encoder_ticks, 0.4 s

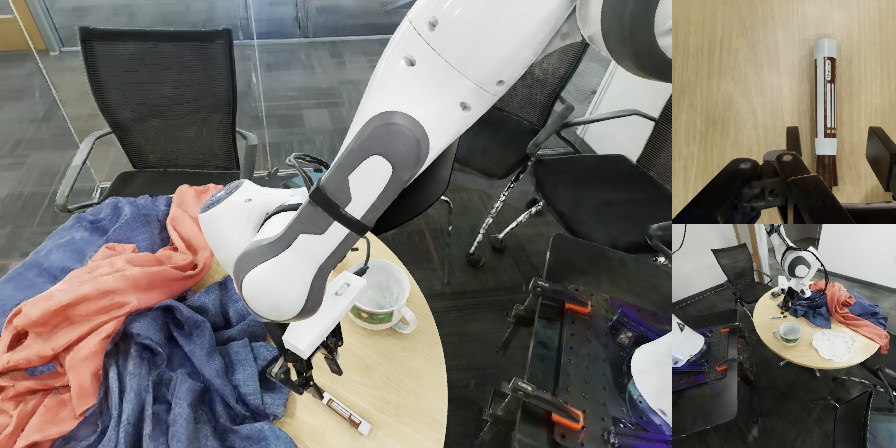R joints 3 45 13 -105 3 124 23, 484 187 66, -46 9 -88, 20 98 0, 45. Camera 349 462 723, 29 -65 -71, -91 -42 1
2087,2563,2199,857,2083,3456,2314,45

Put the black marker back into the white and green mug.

2084,2560,2205,851,2084,3459,2313,45
